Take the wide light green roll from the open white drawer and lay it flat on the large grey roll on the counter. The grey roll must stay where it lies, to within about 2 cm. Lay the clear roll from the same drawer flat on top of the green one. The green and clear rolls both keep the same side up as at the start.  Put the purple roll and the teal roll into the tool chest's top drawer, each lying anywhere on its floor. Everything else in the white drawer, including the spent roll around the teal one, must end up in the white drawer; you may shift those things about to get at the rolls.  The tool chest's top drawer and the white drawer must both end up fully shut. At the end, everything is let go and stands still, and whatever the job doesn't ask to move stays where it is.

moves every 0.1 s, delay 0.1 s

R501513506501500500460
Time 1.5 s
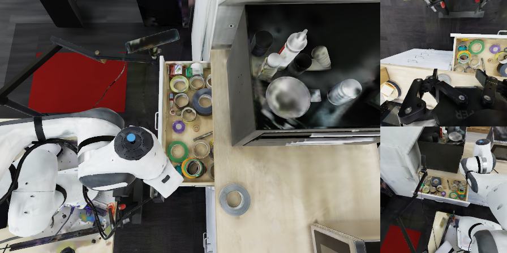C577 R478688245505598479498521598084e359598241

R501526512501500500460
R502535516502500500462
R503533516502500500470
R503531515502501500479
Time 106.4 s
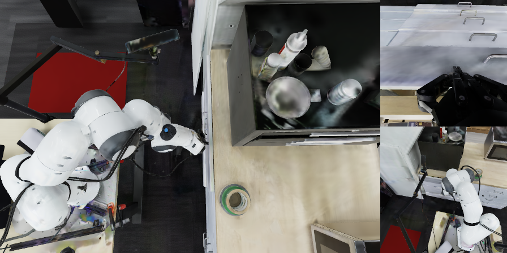C577 R523793291552585500499501600000e441650283

R508499501
R510499500
R512498500
R512498500
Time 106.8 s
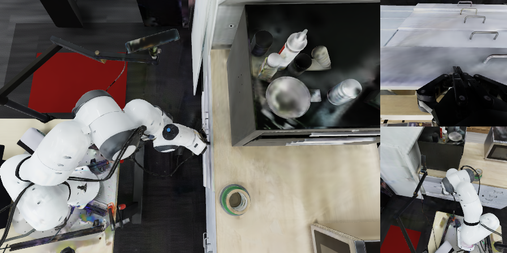C577 R525794291551586500499501600000e442651283

R511498500
R509498500
R506498500
R504499500
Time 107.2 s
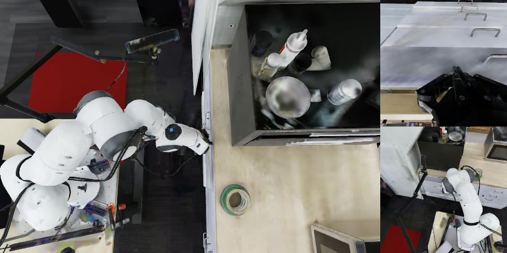C577 R528794291551586500499501600000e442651283

R503499500
R503499500
R503499500
R502499500
R502499500
R502499500
R502499500
R502499500
R502499500
R502499500
R502499500
R489494500
R475490500500500501500
R461477500500500507540
R458467500500501512540
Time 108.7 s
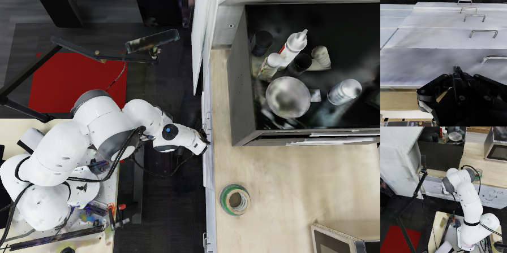C577 R520790292550587500499500600004e439644282

R465459500500501514540
R469462498499500514540
R481481499499500509540
R491496499499500503540
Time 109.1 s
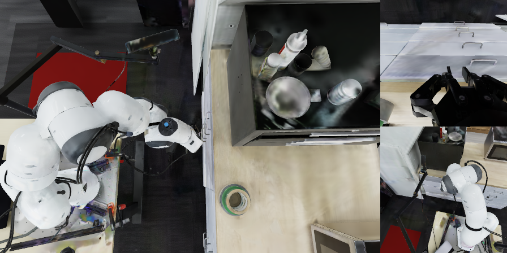C577 R510774292534594500500500600036e430628280

R497506497499500500540
R497504498500500500539
R497500501501500501531
R497500500500500501523
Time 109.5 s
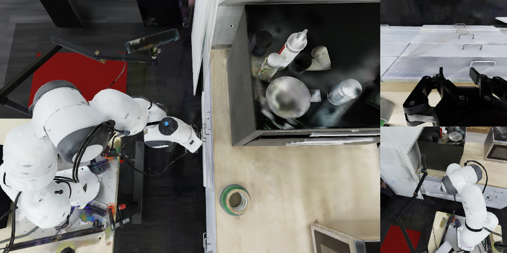C577 R510775292534594500500500600069e428627280

R497501499500500501515
R498501501500500500507
hold
hold
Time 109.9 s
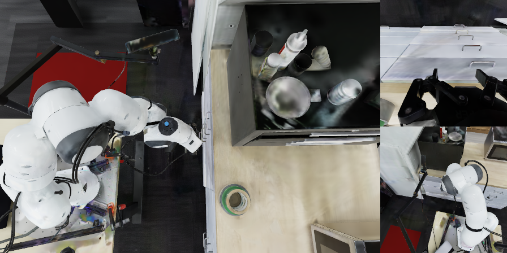C577 R509776292534594500499501600084e428627280

hold
hold
hold
hold
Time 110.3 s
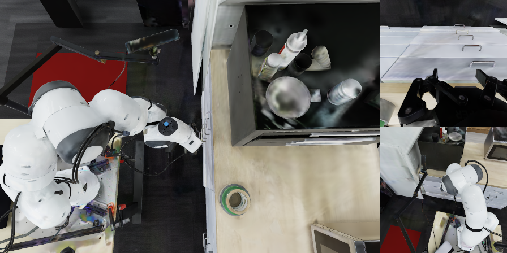C577 R509776292534594500499501600084e428627280

hold
hold
hold
hold
